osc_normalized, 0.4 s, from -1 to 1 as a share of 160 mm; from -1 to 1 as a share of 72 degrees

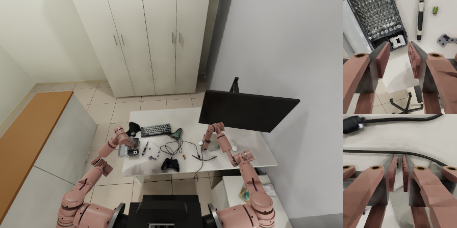R 519 -301 18, 0 1 -100, 100 5 0, 9. L 474 297 135, 12 -3 -99, -25 -97 0, 27. Camera -53 -36 1205, 64 2 -77, 1 -100 -1

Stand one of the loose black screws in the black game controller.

[0.001, 0.004, -0.007, 0.000, 0.001, 0.002, 0.83, 0.000, 0.000, 0.000, 0.000, 0.000, 0.000, 0.31]
